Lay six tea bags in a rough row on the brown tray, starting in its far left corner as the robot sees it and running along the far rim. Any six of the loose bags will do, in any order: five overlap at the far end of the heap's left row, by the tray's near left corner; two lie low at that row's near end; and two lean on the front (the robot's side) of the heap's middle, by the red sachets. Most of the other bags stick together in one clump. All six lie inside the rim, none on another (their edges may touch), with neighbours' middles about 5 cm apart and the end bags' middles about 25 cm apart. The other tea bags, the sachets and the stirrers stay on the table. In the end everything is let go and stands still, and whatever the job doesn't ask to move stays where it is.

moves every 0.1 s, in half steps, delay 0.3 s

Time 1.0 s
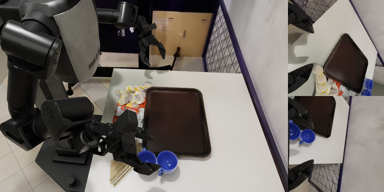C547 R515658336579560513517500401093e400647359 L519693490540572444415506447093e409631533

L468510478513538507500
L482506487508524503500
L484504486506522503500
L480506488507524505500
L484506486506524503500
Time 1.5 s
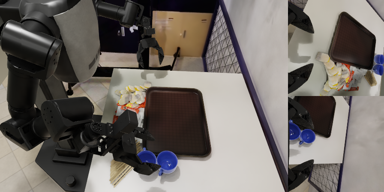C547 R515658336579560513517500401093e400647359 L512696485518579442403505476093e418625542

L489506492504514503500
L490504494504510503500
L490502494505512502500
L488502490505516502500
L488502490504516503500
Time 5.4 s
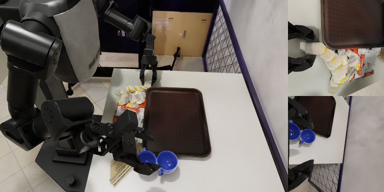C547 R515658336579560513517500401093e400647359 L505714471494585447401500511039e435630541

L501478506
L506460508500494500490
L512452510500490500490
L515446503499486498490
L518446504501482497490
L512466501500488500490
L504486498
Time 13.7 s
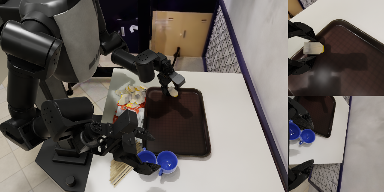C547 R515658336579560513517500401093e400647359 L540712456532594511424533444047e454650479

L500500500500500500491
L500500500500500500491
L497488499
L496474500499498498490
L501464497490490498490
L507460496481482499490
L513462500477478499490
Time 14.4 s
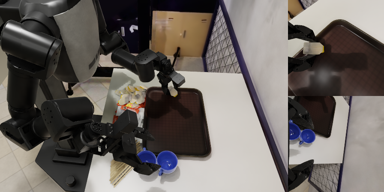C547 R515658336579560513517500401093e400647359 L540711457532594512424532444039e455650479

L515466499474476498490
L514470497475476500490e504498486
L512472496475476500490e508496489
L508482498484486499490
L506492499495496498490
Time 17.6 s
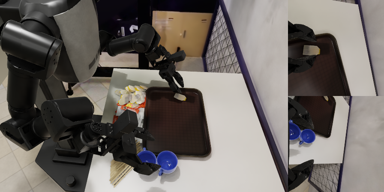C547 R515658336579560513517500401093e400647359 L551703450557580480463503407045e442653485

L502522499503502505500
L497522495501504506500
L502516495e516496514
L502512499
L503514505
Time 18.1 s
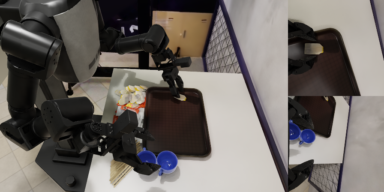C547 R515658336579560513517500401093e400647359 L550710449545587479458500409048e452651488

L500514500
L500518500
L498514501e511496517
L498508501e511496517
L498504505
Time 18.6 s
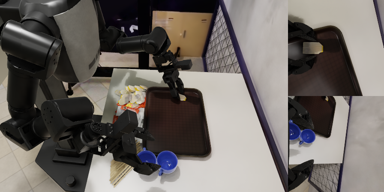C547 R515658336579560513517500401093e400647359 L551713448544587478457499410048e454651490

L497504504
L497504504
L497504504
L497504504
L496502502
L496502502
L496502502
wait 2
L498502501501500502482
L498502501501500502482
L498502501501500502485
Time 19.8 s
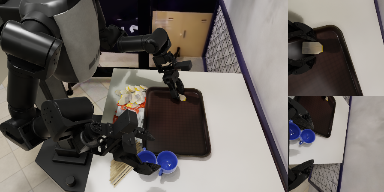C547 R515658336579560513517500401093e400647359 L551714448545587478457500410048e455650492

L498504501501500502490
L498504501501500502491
L498504501501500502491
L507490501499492498490
L516476501500486496490
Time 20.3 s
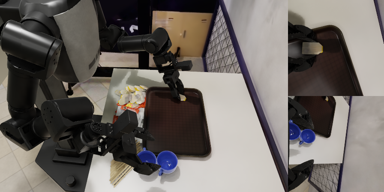C547 R515658336579560513517500401093e400647359 L551714448544587479457500410040e455650491

L535472502497474490490
L551470493494466485490
L531482490494478492490e498500474
L527492490494482494490
L539492504497478490490
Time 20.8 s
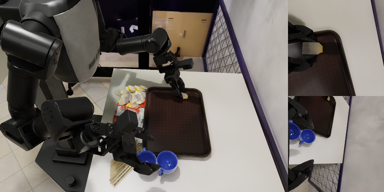C547 R515658336579560513517500401093e400647359 L555711450550586486469502405039e454651486

L537492496494478489490
L527492495496486493490
L522494495497490495490
L523494492497492495490
L522494491497494495490e514496513
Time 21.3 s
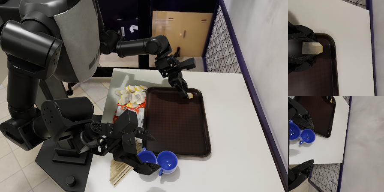C547 R515658336579560513517500401093e400647359 L560711450556583493486502401039e453651482

L522494491497494495490e516496517
L525496500499494494490
L520494496497494495490
L513494495
L509492495e507498510
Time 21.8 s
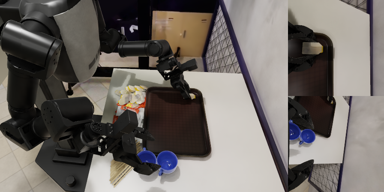C547 R515658336579560513517500401093e400647359 L564713450558581497493501400039e455650484

L507492496e508498511
L507492496
L507492496
L507492496
L505492497
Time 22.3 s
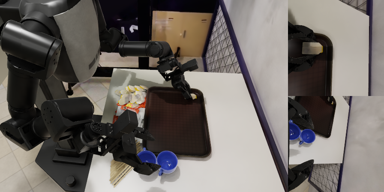C547 R515658336579560513517500401093e400647359 L565713450559581498495500400039e456650485

L503494496
hold
hold
hold
hold
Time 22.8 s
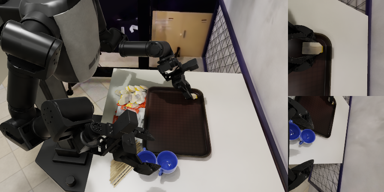C547 R515658336579560513517500401093e400647359 L566712449560580497495500400039e457650485

L500500500500500500514
L500500500500500500508
L500500500500500500506
hold
hold
hold
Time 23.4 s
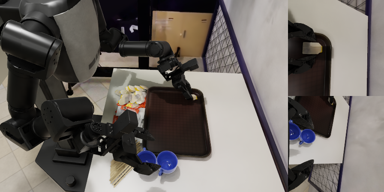C547 R515658336579560513517500401093e400647359 L566712449560580497496500400046e456650485

L491480500
L483458502
L470448502494498506500
L459448504488496511500e493502504
L452456507482494517500e495502498
L448466521482492521500
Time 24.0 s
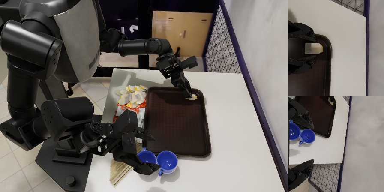C547 R515658336579560513517500401093e400647359 L563707449559581497495500400047e455650485

L444476518477490526505
L443482516474488527505
L445490520474488527500
L443494516476490526500
L440496516476490528500e486502564
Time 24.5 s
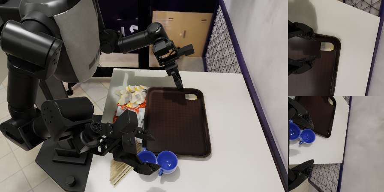C547 R515658336579560513517500401093e400647359 L549697450544588484501482402048e454651485

L439496512475490529500e480494617
L431502523483492532500
L426502519487492532500
L427500516489492531500
L427500516492492531500
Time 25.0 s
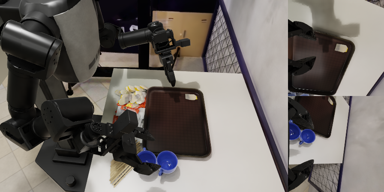C547 R515658336579560513517500401093e400647359 L535693452524591465518461410051e452650499

L427502516499490532500e490460591
L427502516504490534500
L426502514512492532500
L434504512516494530500e523446569
L457502509512498519500e525456552
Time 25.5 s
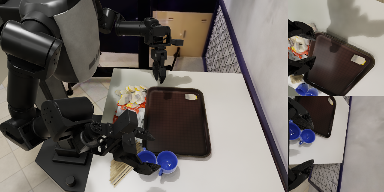C547 R515658336579560513517500401093e400647359 L518692456501591459538461416051e448643521

L469502510514498513500
L467502506515498515500
L468502503515500515500e540460529
L480502504510500511500e535466522
L484500504508500507500
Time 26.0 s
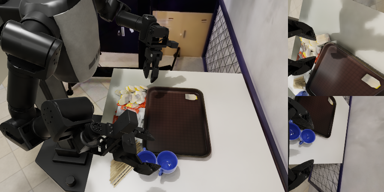C547 R515658336579560513517500401093e400647359 L505693458484594469550480415051e452633534

L486502503508498507500
L485500501509500509500e530478509
L486500503509500509500e532472510
L488500504508500507500
L488502502507500505500
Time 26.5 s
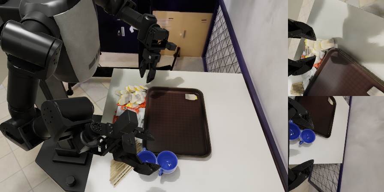C547 R515658336579560513517500401093e400647359 L500693459475594477552493415051e459628538

L493500499
Le511490503
hold
hold
hold
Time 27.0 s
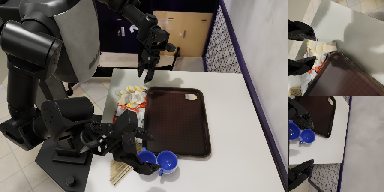C547 R515658336579560513517500401093e400647359 L497693460471594482553500415051e464624539

hold
L494520494
L488536490500498500500
L484538491
L486532491e513488502
L490528494e519482506
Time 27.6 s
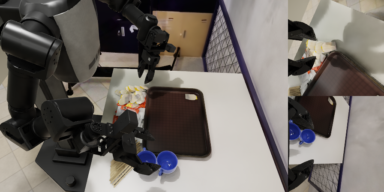C547 R515658336579560513517500401093e400647359 L497695459472594482553500415051e464623539

L492524502
L494520501
L496514497
L495514496e513488502
L494516497e515486503
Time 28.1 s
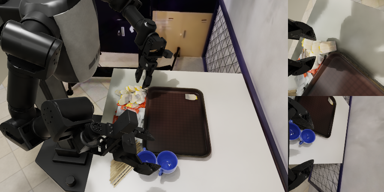C547 R515658336579560513517500401093e400647359 L494702458471594482553500415051e466622539

L495516503
L496512502
L498506501
hold
hold
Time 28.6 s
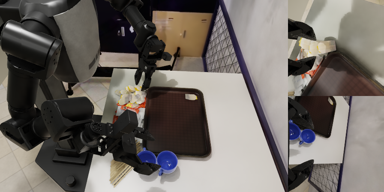C547 R515658336579560513517500401093e400647359 L493705457471594482553500415051e467621539

hold
L499502498500500500479
L499502498500498500479
L500502500500498500483
L500500500500500500489
L500500500500500500490
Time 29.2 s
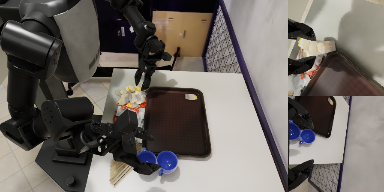C547 R515658336579560513517500401093e400647359 L493706457471594482554500416044e467622538

L500500500500500500490
L490492494
L482482487
L474464484499502498490
L474454484501504497490
L491444496506510490490e519474510
L509440504509514484490e528466510
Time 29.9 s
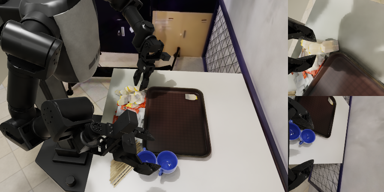C547 R515658336579560513517500401093e400647359 L490703455471594482554500416041e467621539

L513460507507510487490
L504486503
L500500504
L502500504
hold
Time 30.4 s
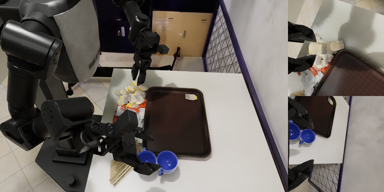C547 R515658336579560513517500401093e400647359 L489693454477596487548500412041e470617540

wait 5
L526502493500506496490
L553506485502512490490
L569508477502514487490
L567508476502514487490e550492467
L567508476501514488490e553484467
L567508478503516489490
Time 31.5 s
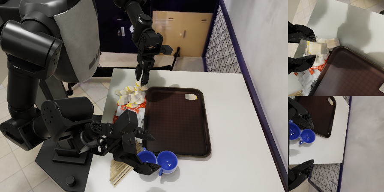C547 R515658336579560513517500401093e400647359 L496693453481598490543499410041e473618537

L565508477503514489490
L567508476502514487490
L567508476502514487490e544480463
L567508476501516488490e547476461
L566508479503516489490
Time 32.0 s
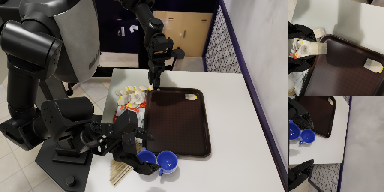C547 R515658336579560513517500401093e400647359 L512695448490599494530497405041e484616529

L567510481503514489490
L567512476502514487490
L567512478502514487490
L565514477502514490490e535480454
L566514479502514490490e534478453
